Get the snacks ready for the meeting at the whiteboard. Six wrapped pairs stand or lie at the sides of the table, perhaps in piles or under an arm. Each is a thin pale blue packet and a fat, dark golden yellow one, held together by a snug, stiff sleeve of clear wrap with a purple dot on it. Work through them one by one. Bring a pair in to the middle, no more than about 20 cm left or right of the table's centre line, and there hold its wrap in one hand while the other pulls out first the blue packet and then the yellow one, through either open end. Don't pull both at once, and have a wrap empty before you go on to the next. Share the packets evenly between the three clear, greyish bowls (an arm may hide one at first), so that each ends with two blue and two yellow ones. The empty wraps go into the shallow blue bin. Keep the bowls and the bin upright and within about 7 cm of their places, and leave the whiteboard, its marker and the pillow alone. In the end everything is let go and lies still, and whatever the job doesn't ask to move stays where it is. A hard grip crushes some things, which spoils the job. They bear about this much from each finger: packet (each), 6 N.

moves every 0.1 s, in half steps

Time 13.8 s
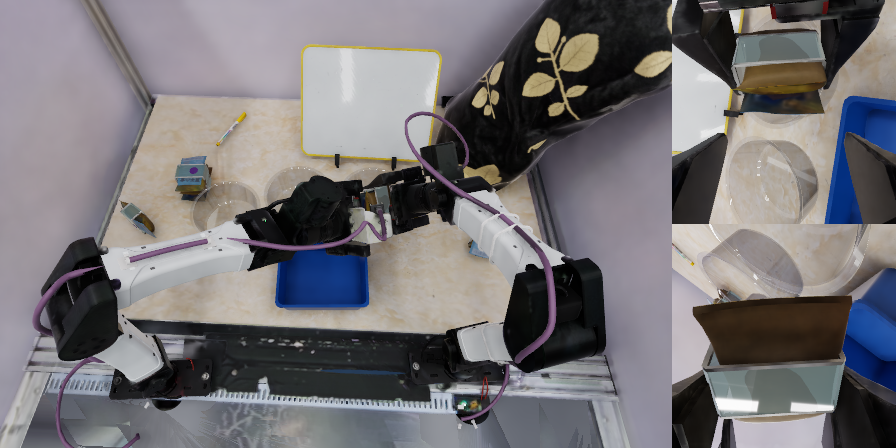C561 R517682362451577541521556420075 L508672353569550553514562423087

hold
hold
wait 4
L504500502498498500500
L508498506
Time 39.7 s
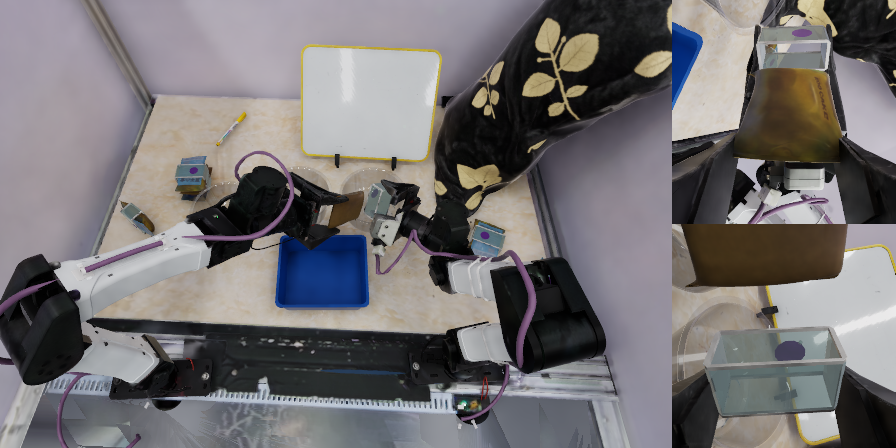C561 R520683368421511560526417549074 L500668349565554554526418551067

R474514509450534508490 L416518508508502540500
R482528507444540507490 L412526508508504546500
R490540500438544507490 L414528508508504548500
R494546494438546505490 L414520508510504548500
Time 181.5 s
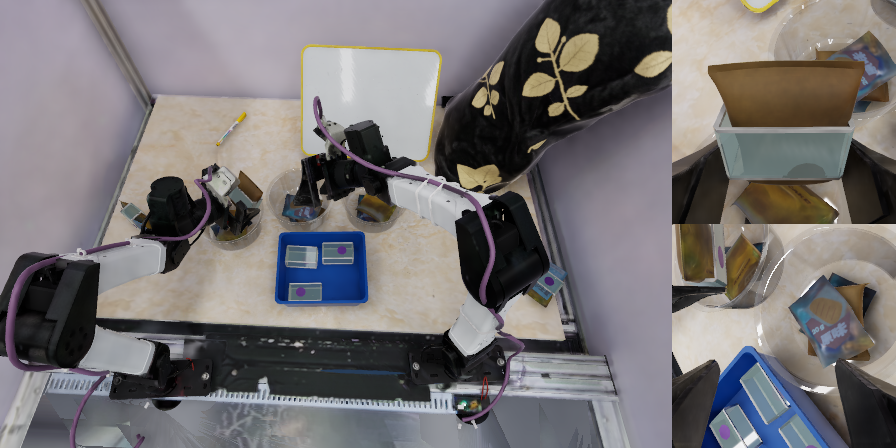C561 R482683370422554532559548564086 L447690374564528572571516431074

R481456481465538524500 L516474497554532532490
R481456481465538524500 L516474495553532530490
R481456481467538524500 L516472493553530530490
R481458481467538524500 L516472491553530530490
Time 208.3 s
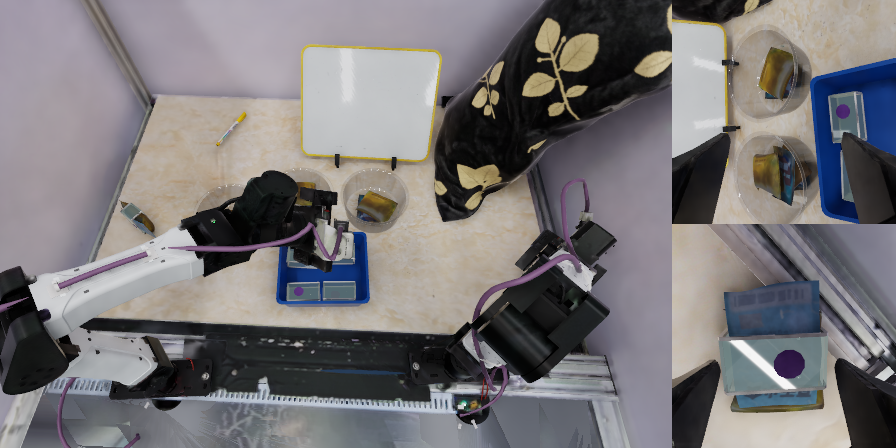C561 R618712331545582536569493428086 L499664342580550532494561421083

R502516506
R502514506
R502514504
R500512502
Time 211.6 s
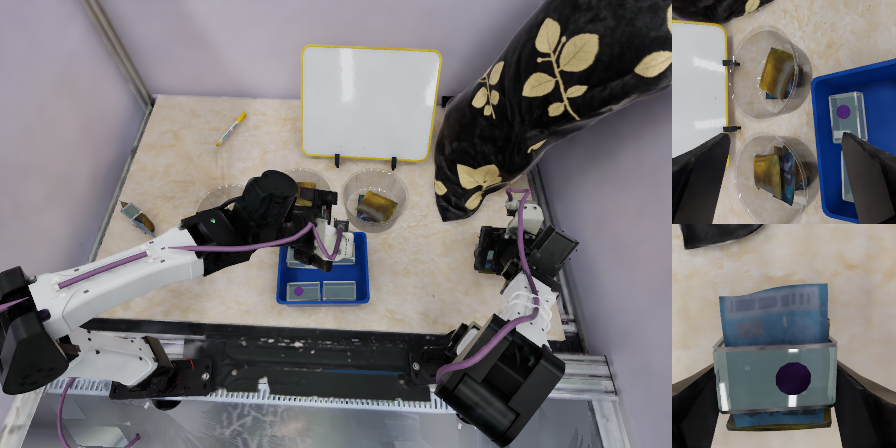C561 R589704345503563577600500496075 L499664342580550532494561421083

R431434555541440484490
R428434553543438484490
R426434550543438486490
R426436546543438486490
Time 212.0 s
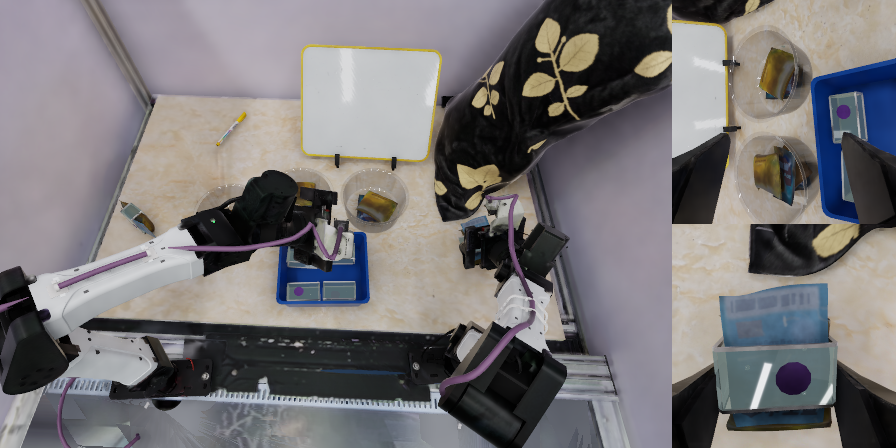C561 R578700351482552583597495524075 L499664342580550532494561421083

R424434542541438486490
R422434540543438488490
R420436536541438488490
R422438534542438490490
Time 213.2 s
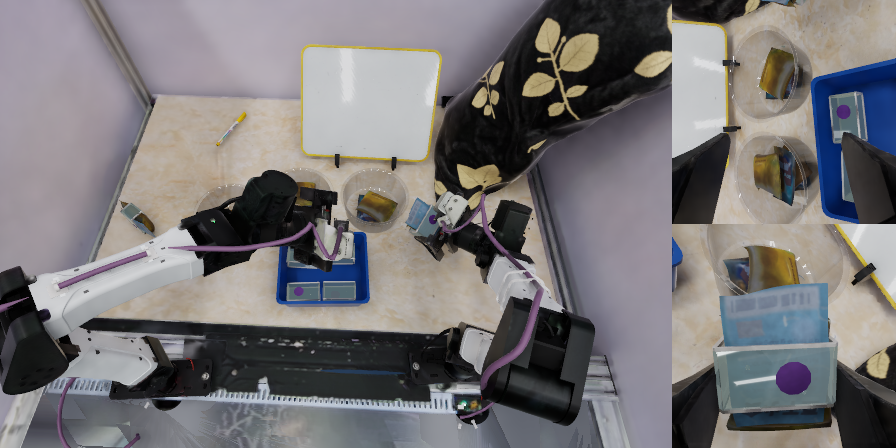C561 R547693359427531561553469579075 L499664342580550532494561421083

R415422528552438496490
R413426526550438498490
R409428522550440500490 L507502512
R407430520550440502490 L511506522500496500500
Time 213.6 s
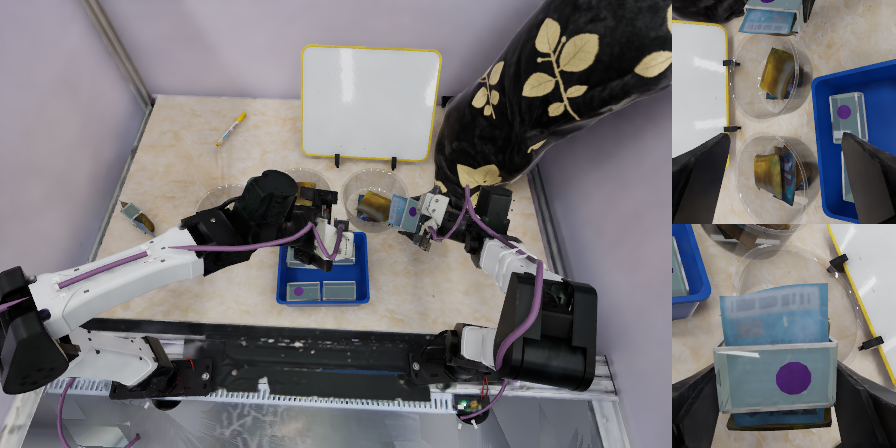C561 R535690361414525544531457585075 L499664343580550533494561421083

R413434516548444502490 L517510531
R419436514546448504490 L520514535500494500500
R432438511540458506490 L520510537502494500500
R438442505534462508490 L520506539504494498500
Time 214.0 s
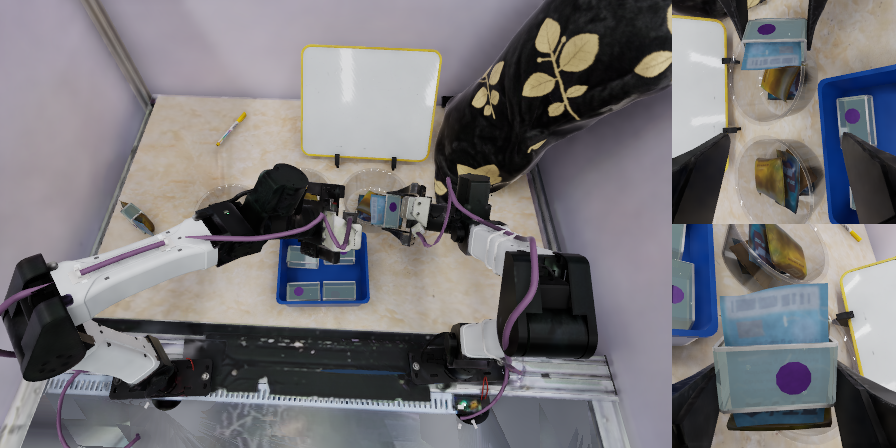C561 R525688363407522529513446583075 L502667347579551533494560420083

R450442502528470509490 L520502541504494498500
R460442504526476509490 L520502541504492498500
R470442505522482509490 L513500531504494498500
R478446507520484509490 L515504523504494498500
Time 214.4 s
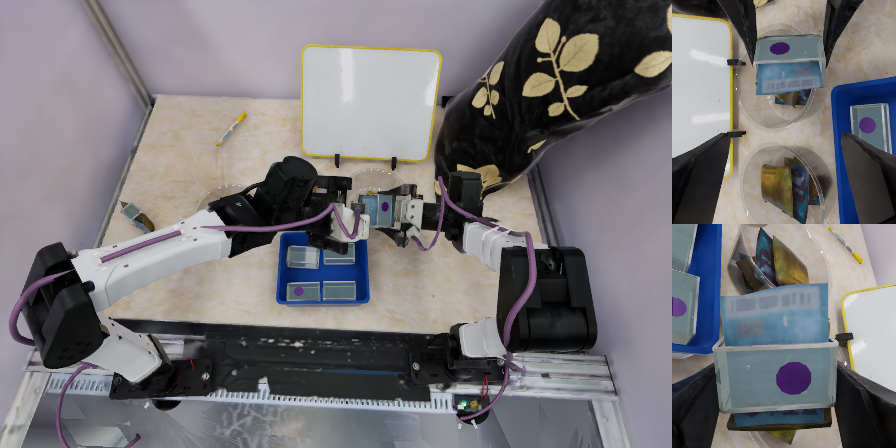C561 R521687362405521524508442581075 L505668352579551535496561421083

R482448505516486509490 L513504517504496498500
R482450505516486507490 L517506517
R482450505514486507490 L515506515
R482450505514486507490 L515506515
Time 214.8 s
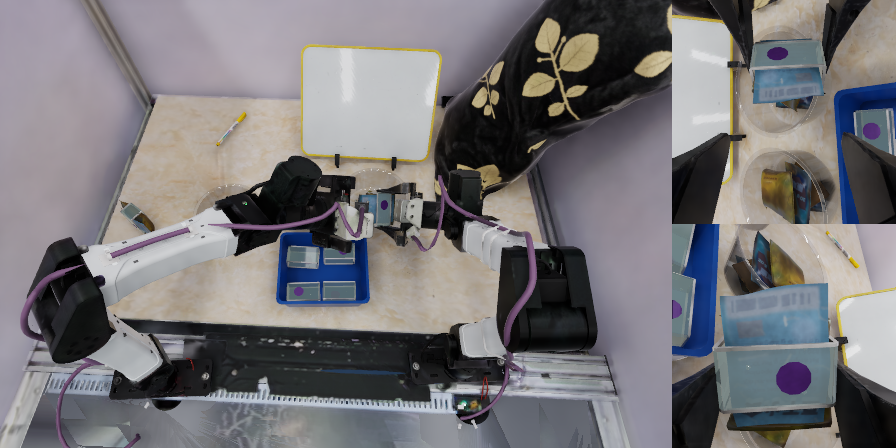C561 R520685363405520523507439579075 L507669353579551535496561421083

R486458503512488507490 L517506515
R492476494504492506490 L519506515
R496492490500496504490 L515504511
R498496494 L508500508
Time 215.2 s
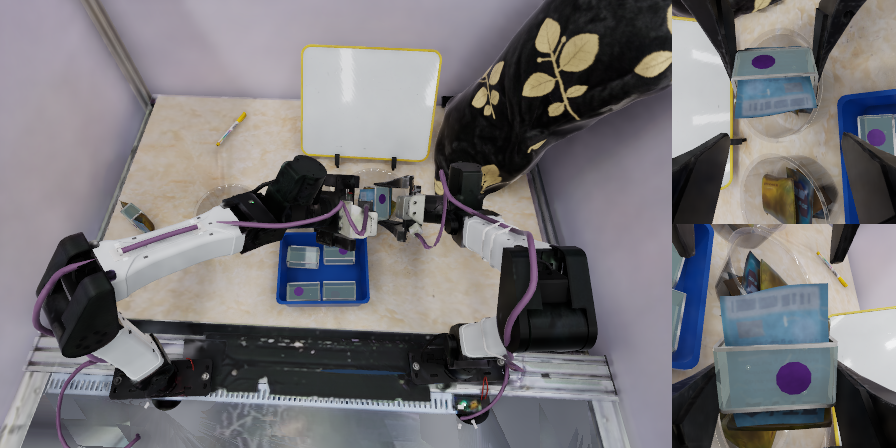C561 R519681364403516519505436577075 L508671355579551535496561421083

L506496504
L506494504
L506496504
L506496504
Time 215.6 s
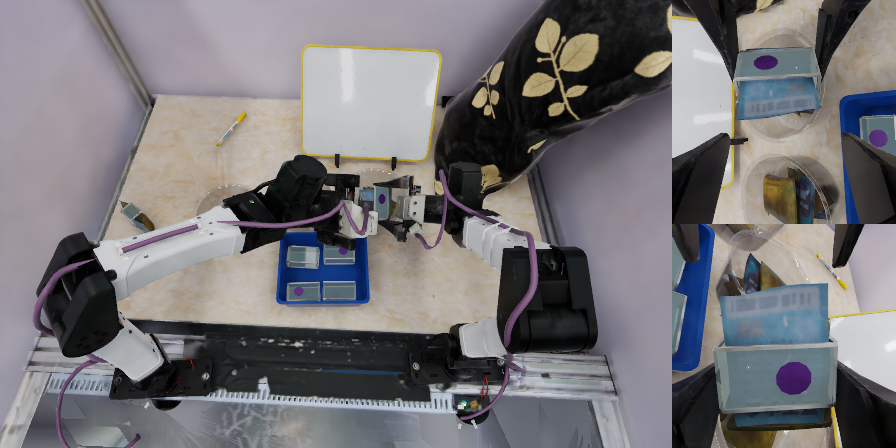C561 R519681363403515519505436577075 L508670355579550536497561421083

L504498502
hold
R502506500
R502506500 L502504498
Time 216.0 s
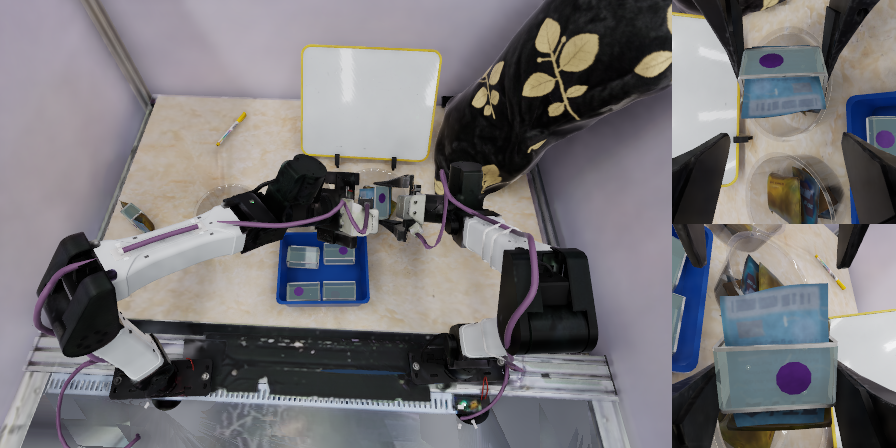C561 R519680363403515519505436577075 L508670356578550538498563422083

R502506500 L502504496
R502506498 L502504496
R502506500 L502502496
R500504500 L502502496
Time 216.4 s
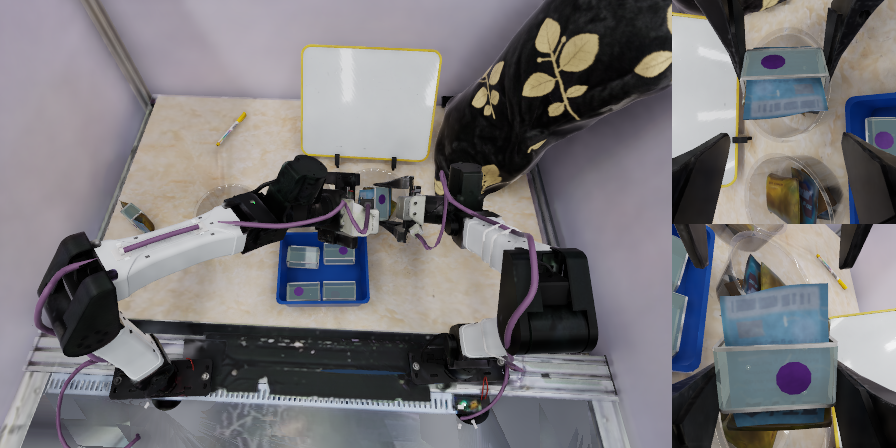C561 R519681363403515519505436577075 L509670356578550538498562422083

hold
hold
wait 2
L504500500
L508500502500498502500
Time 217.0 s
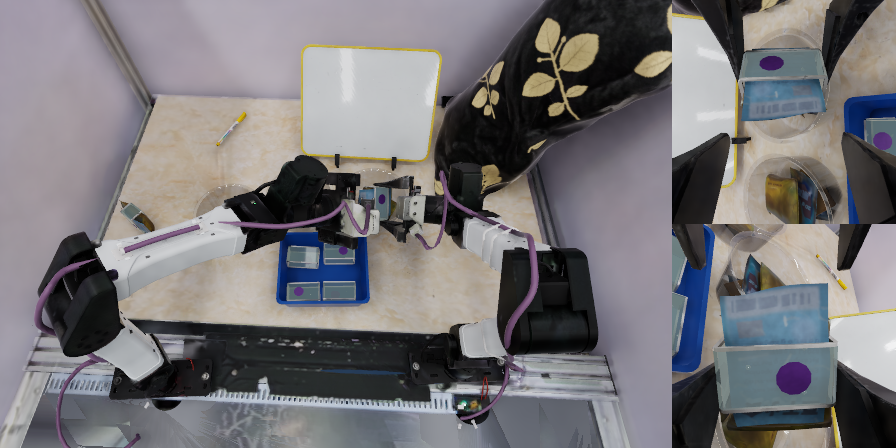C561 R519681363403515519505436577075 L509670356578550537498562422083

L514500503
L516500507
L516504509
L513508511502496502500
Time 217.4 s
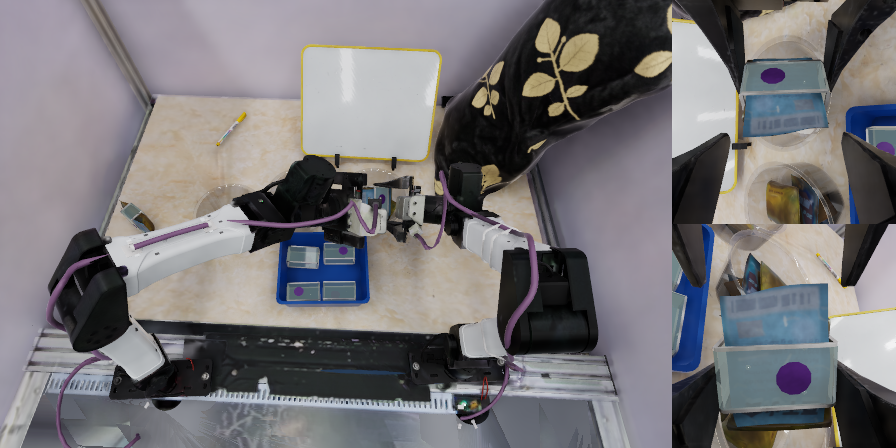C561 R519681363403515519505436577075 L512670356578550538498562422083

L508506508
L510506508
L512500509
L513498511
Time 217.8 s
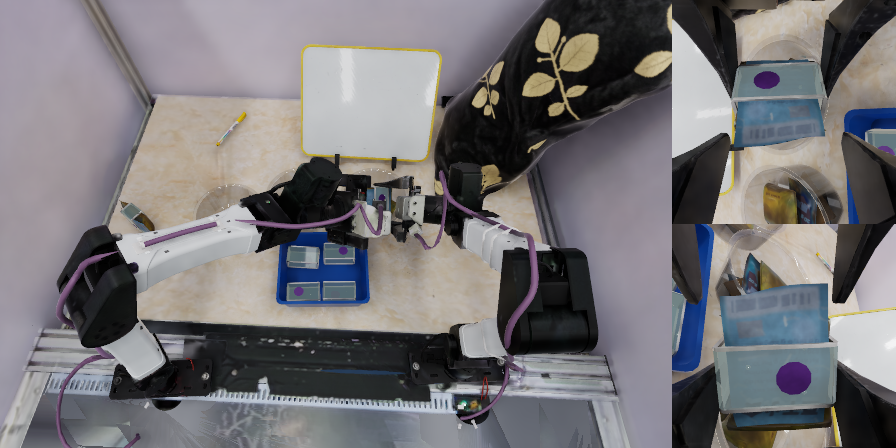C561 R519681363403516519505436577075 L513673357577551538498562422083

L513498511
L512496509
L510492508
L506490506
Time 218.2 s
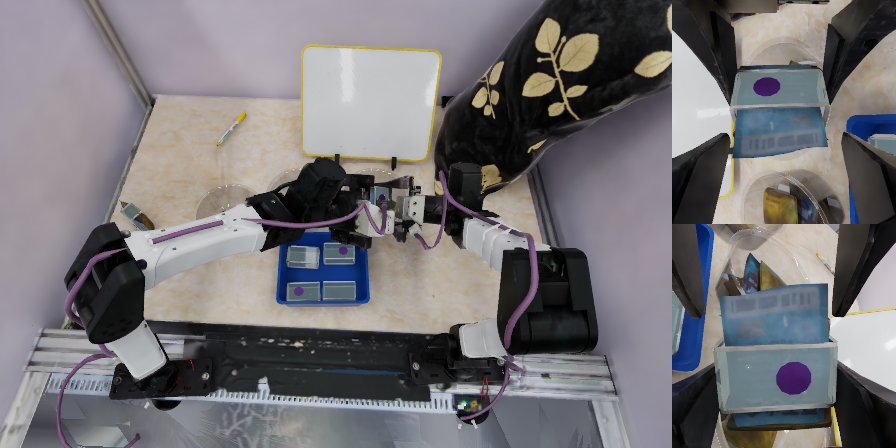C561 R519681363403516519505436577075 L515674358577551538498562422083

L502490504
L502490504
L502490504
L502492504
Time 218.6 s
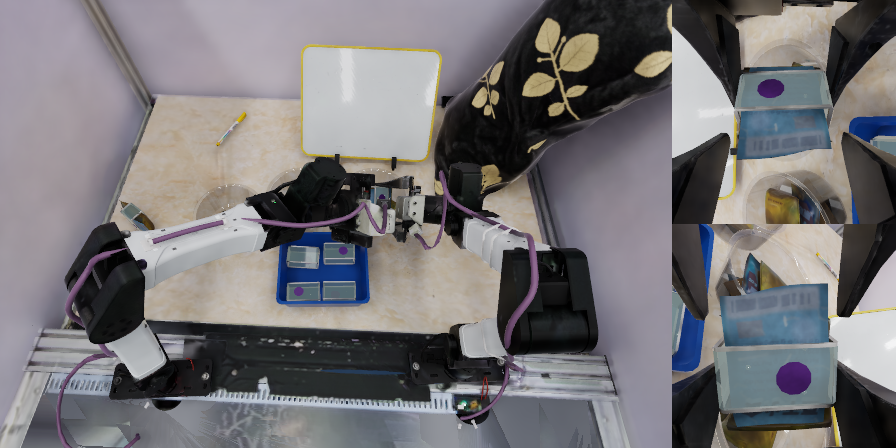C561 R519681363403516520505436577075 L515673359577550539499563422083

L500496502
hold
hold
hold
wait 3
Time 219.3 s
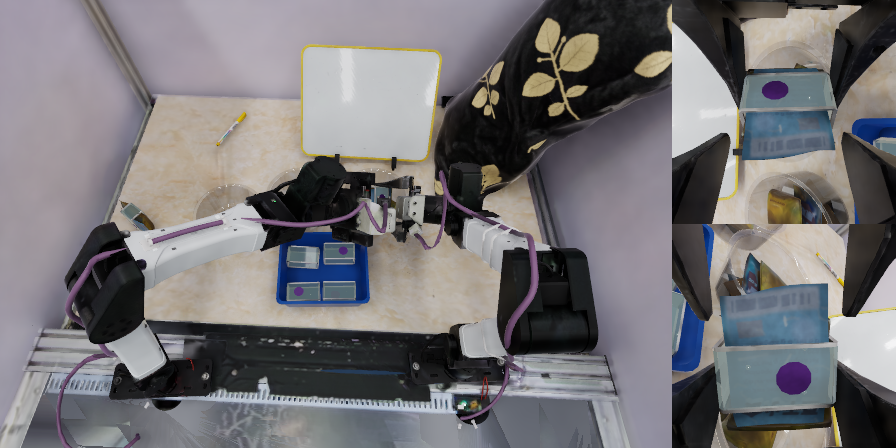C561 R519681363403516520505436577075 L515672359577550539499563422083

L498504500500500500477
L498504500500500500477
L498504500498500502484
L498506500
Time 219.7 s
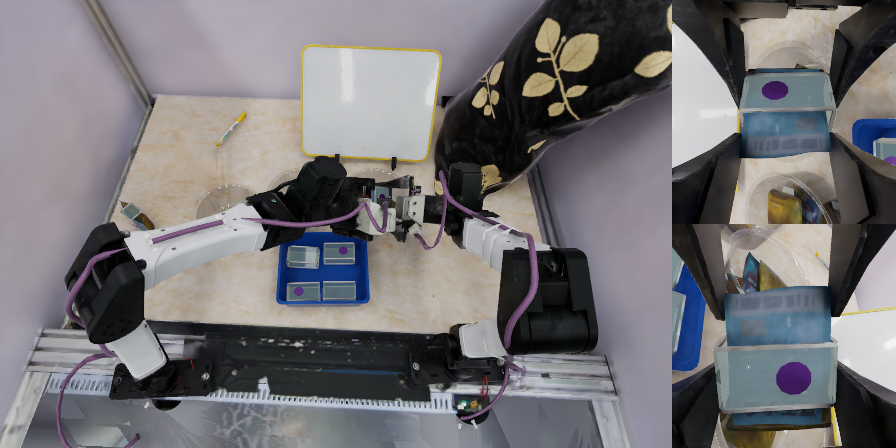C561 R519681363403516520505436577075 L515672359577550539499563422063

L498504500
L498504500
L498504500
L496504498
L494502498
L490500496
L486496493
L481492489
L477490485
L473486481
L467482480
L465480478
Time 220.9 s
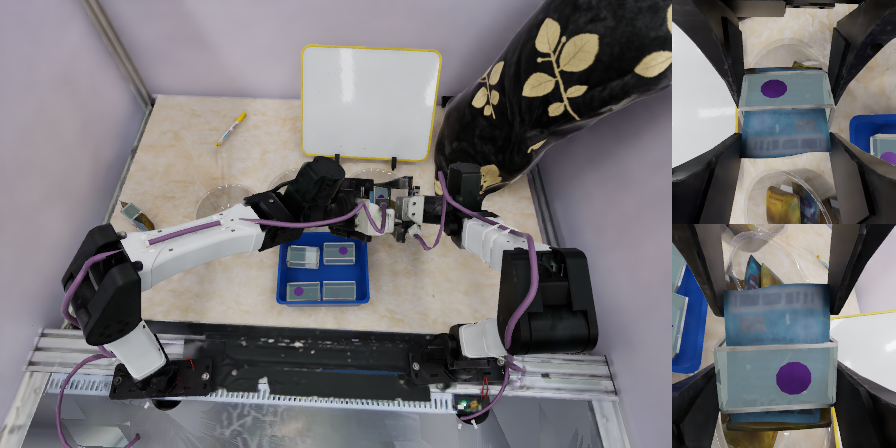C561 R518681363403515519505436577075 L514672358577551539499563422063

R504502502 L463478480
R506502504 L463476480
R504502504 L463474482
R504502504 L463474482
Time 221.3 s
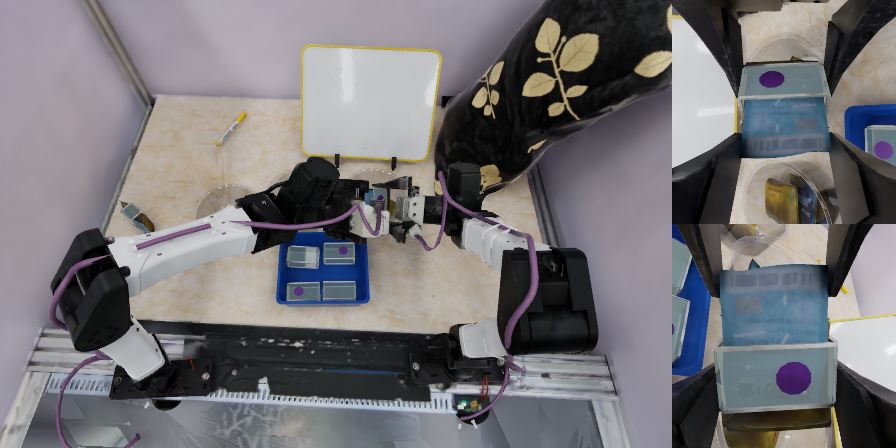C561 R518680362403515518504436577075 L512671356577551539498562422063

R502504504 L459472480
R502504504 L455470480
R502504504 L453468478
R502504504 L453468478
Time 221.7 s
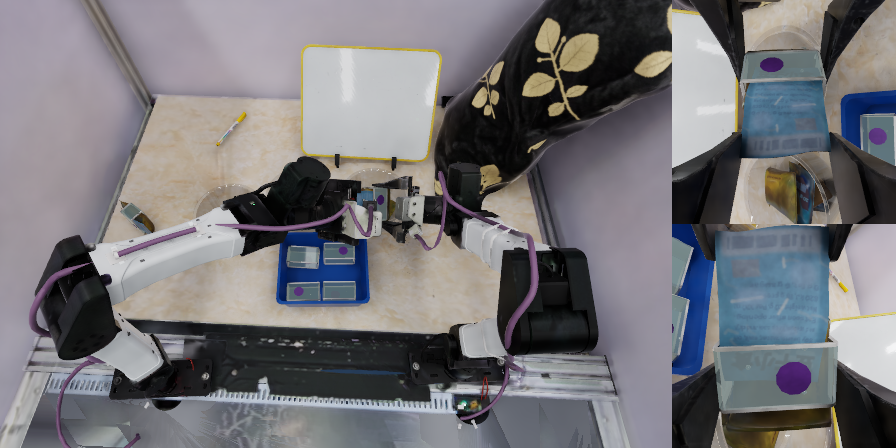C561 R518681363403515518504436577075 L508668354576551539498562422063

L455470480
L457472480
L465480484
L475488487
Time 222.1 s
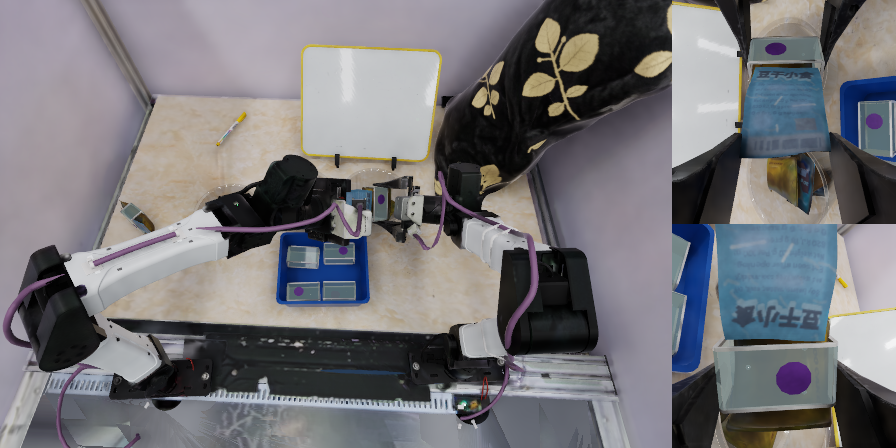C561 R518681363403516520505436577075 L503664352576551540499562422063

L484492491
L486496493
L488496493
L488496493
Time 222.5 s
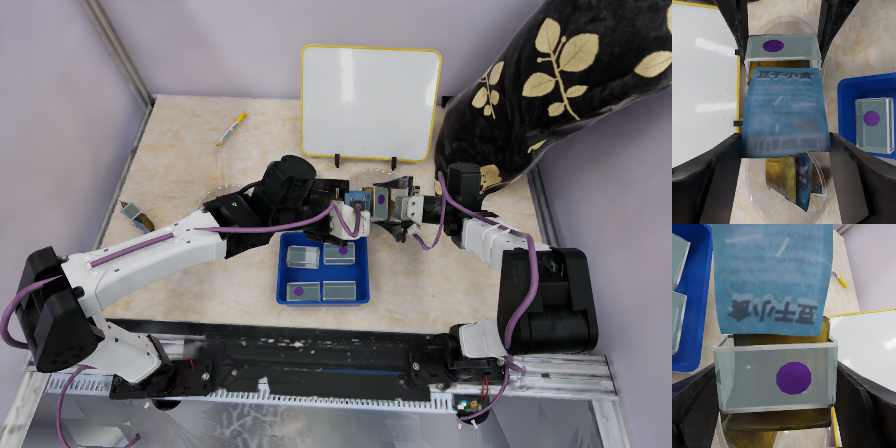C561 R518681363403516520505436577075 L503665352576552539499562421063

L490492494
L494490498
L498490500
hold
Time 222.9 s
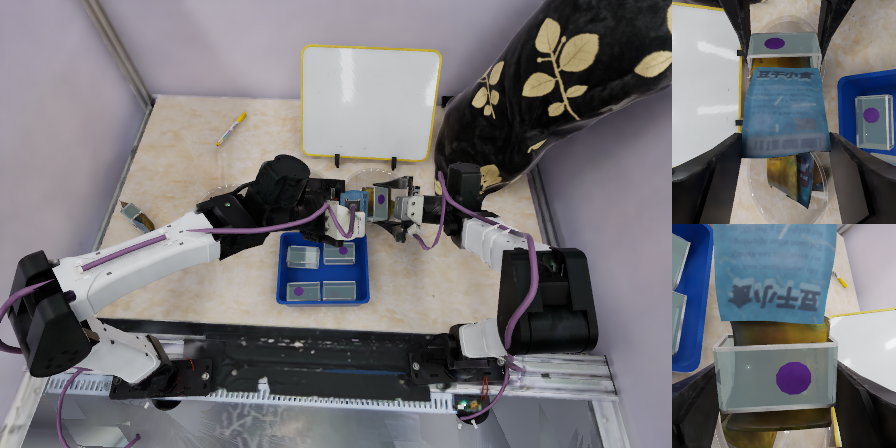C561 R518681363403516520505436577075 L501663351577551539499562422063

hold
hold
R508500500494502504490 L480500503498498498500
R518500503488506507490 L460498504494494496500
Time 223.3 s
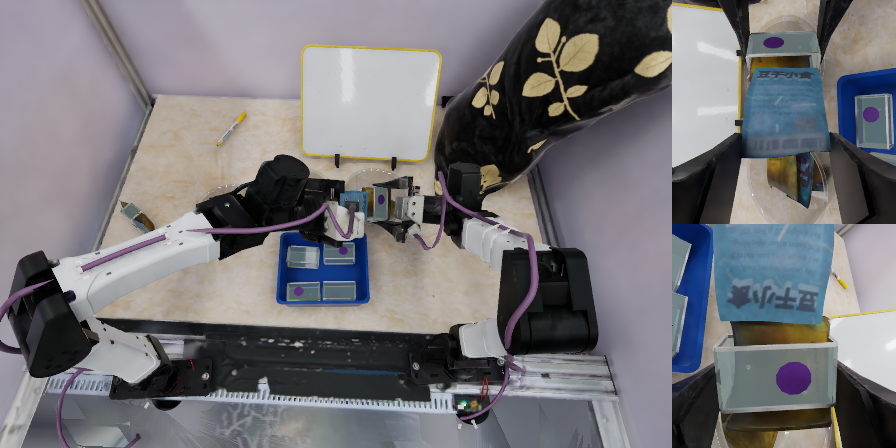C561 R519681363403515519505437577075 L500664351577551538498562421063

R526498503480512509490 L434502511488490495500
R526494503475514511490 L421498516486486491500
R522492501475514511490 L423504516482488491500
R518484499475514513490 L423516514476488491500
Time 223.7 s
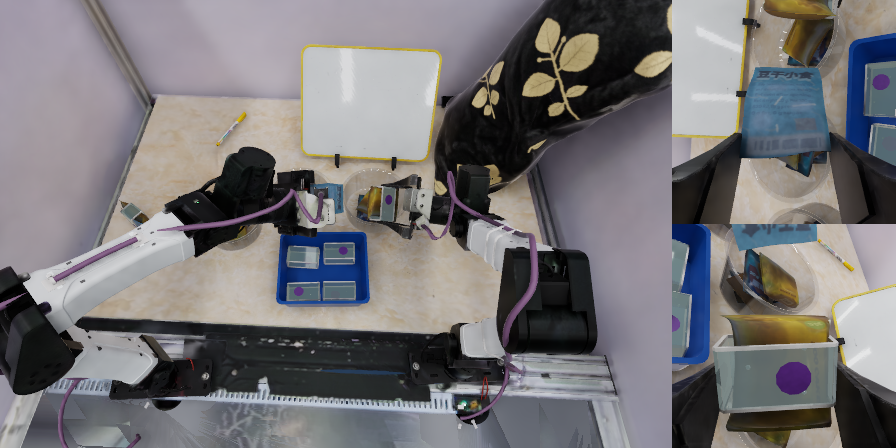C561 R523682363404514524514448585075 L487663355576550542506559419063

R518480499477516513490 L426522511473488489500
R518476497479516513490 L428526507471488489500
R516474499479516513490 L426526505471488489500
R516474499477518513490 L428522507471488487500
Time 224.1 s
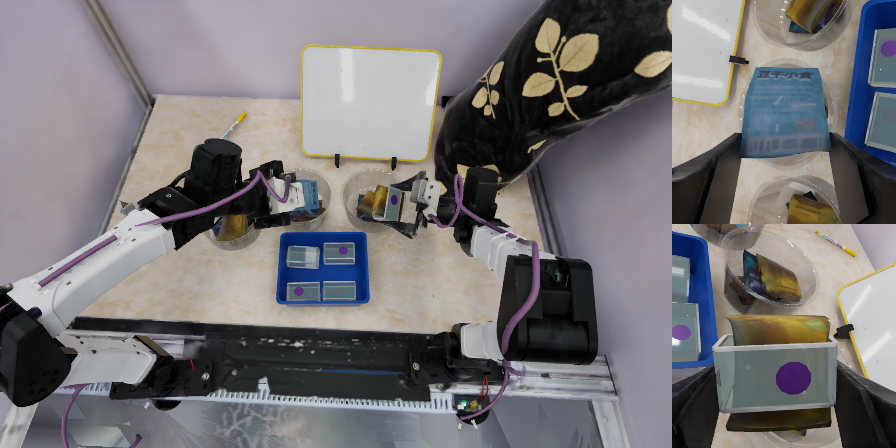C561 R525681362405512529522460589075 L475666359574551544514551415063

R516478501477518513490 L432522507473488487500
R514480499477518513490 L430526505471488487500
R514480503477520513490 L430528503471488487500
R514480503476522511490 L434526503471488487500
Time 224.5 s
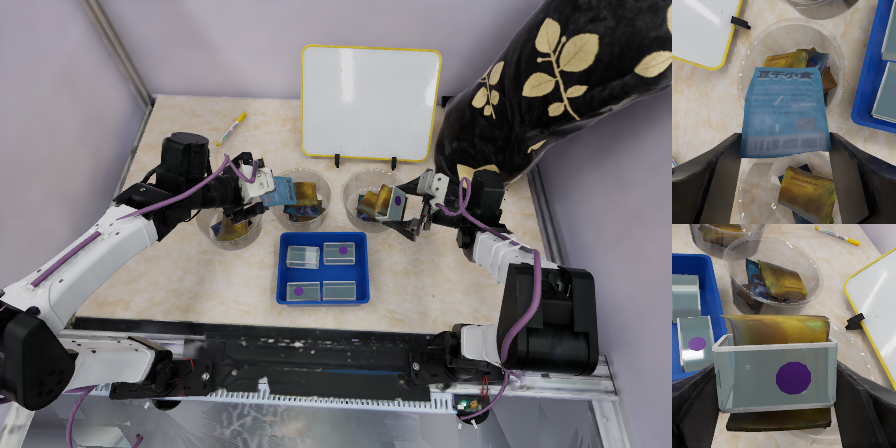C561 R526679361406510533529474592075 L462668363572552546525543413063

R514478507477524513490 L432528501471488485500
R516480509477526513490 L434532501469488485500
R517484511476528511490 L436536499469488485500
R517484513477530513490 L438544499467488484500
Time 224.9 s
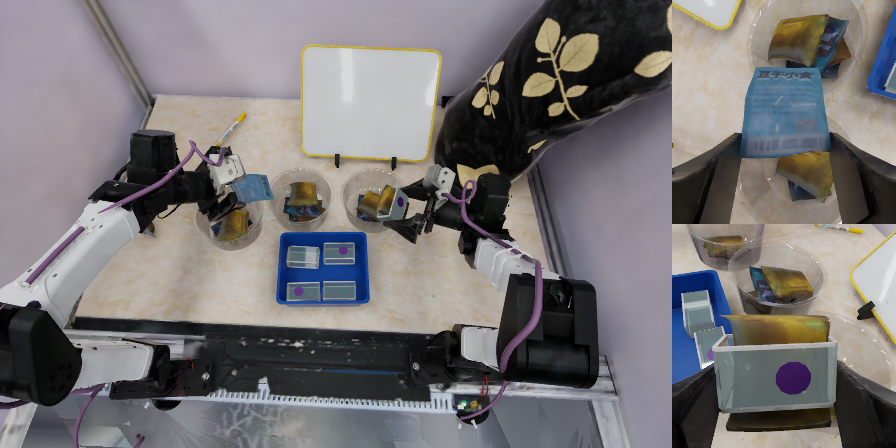C561 R527677359408509538537491592075 L447670366570551549537533413063

R515482515477530513490 L440556497465488484500
R515482517479530513490 L444564497463490484500
R515482519479532513490 L448576494461490484500
R515482519481532515490 L456580492463492482500
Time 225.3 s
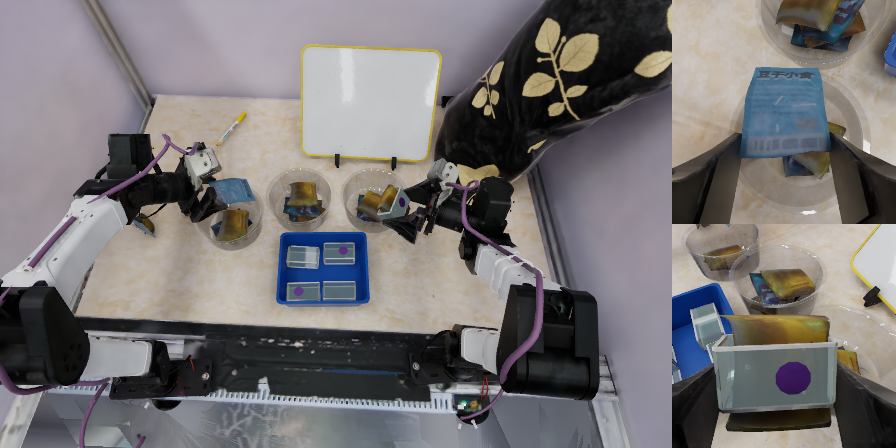C561 R527676358410509543544504590075 L436676368569553550546521414063

R513482519483532515490 L464580492465494484500
R511484520488528511490 L479562489473498485500
R511484522492526508490 L494556490479500489500
R511482524494524506490 L501552488483502489500
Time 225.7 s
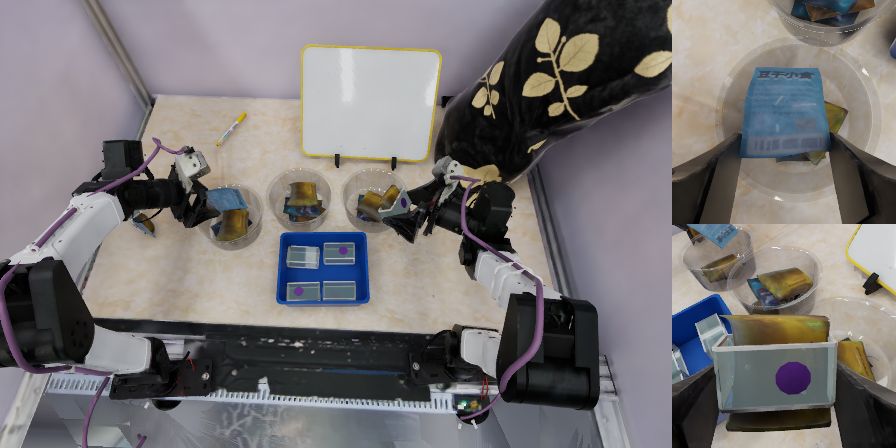C561 R528676358414509551551518584075 L430685368569555547552509415063

R511484522496524506490 L502554492486502491500
R511484522496522506490 L498550498488502491500
R509486520498520504490 L498542500490502492500
R507486520500518504490 L502534500494504494500
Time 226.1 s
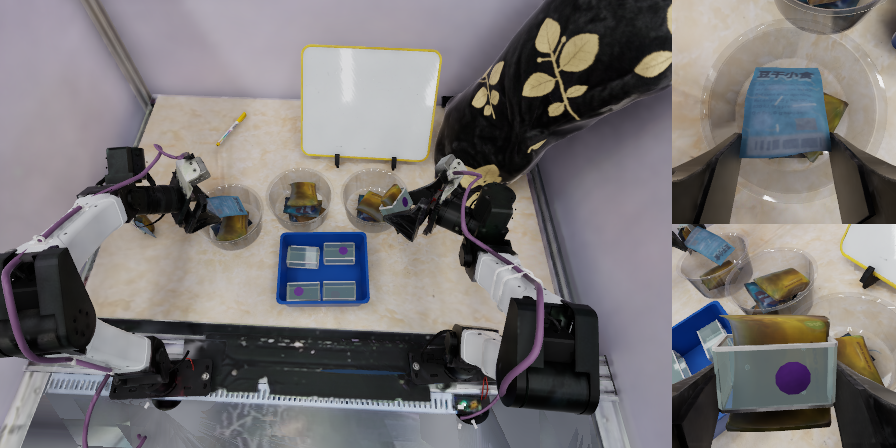C561 R529675359417509554555524580075 L428691368569556546553504415063

R507486518502518504490 L506532498494504494500
R505486518502516504490 L508534498494504494500
R505484516504516502490 L508534498494504494500
R505482518506516502490 L508534498494504494500
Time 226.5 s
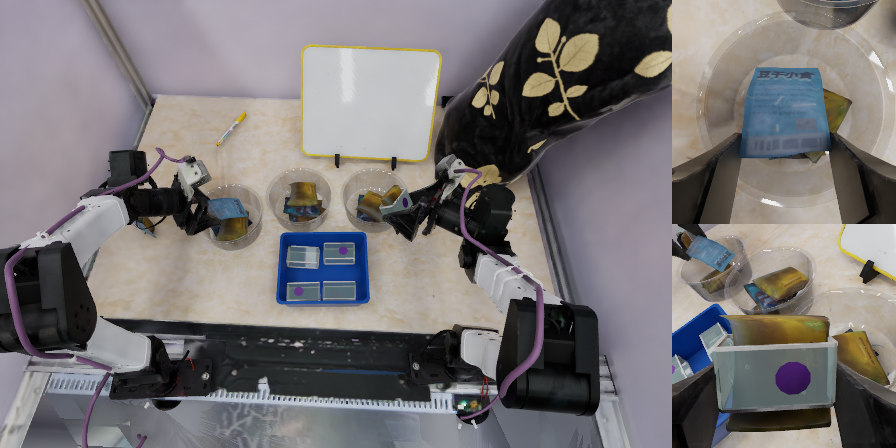C561 R529676359418509556556528578075 L428693368569556546553504415063

R505480518508516502490 L508528498494504494500
R505484518508514500490 L508522498494504494500
R507486518508512500490 L508518496494502494500
R507484516508510500490 L508516496494502494500
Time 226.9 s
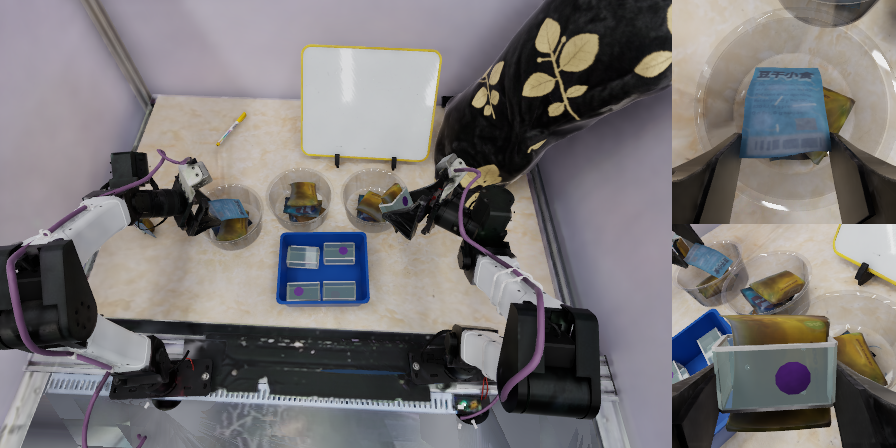C561 R529675360420509559559528576075 L428695368569556546552504415063

R507488512508508500490 L508516494494502494500
R504492508506506500490 L508514494492502492500
R502496504 L506514496492502494500
L506510496494502494500
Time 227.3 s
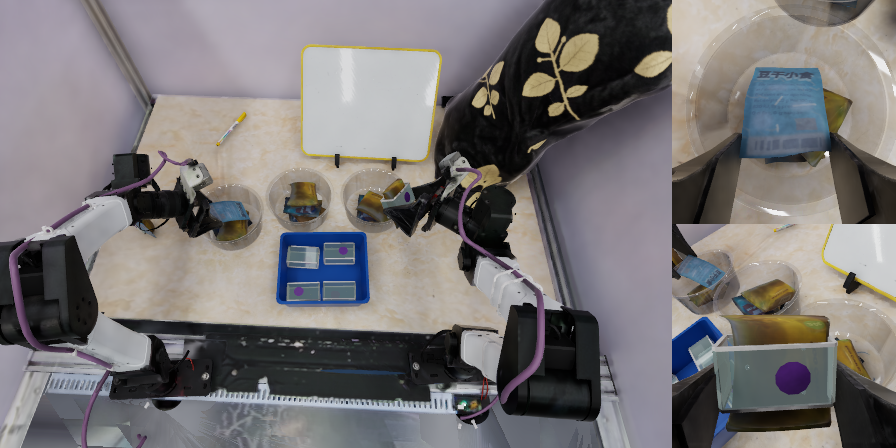C561 R530673361422507562561525575075 L429697367571556544552502414063

L504504498
hold
hold
hold
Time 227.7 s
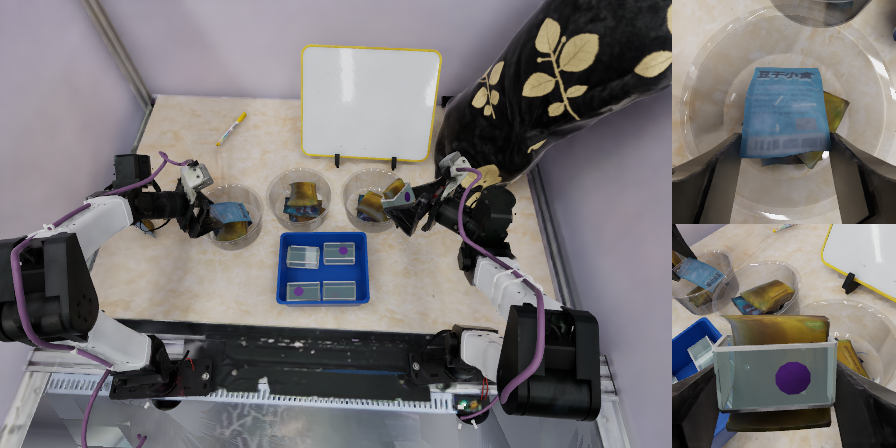C561 R530673361422507562562525575075 L429697367572555543551500414063

hold
hold
R498502498492502504490 L498498500500500502524
R498502500486508507490 L498498500500500502524
R498502500477516515490 L496492498500500500518
